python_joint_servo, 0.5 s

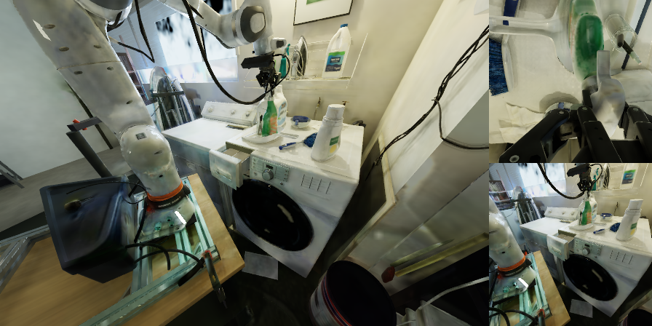R joints 8 -8 4 -113 1 124 -4, 592 135 342, 30 8 -95, -25 97 0, 28. Camera 78 -484 446, 39 73 -56, 86 -51 -6
arm.servo_j([0.144, -0.131, 0.068, -1.968, 0.021, 2.172, -0.063])
arm.gripper.move(0.028)

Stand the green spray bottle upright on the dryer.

arm.servo_j([0.153, -0.261, 0.069, -1.718, 0.042, 1.798, -0.110])
arm.gripper.move(0.000)
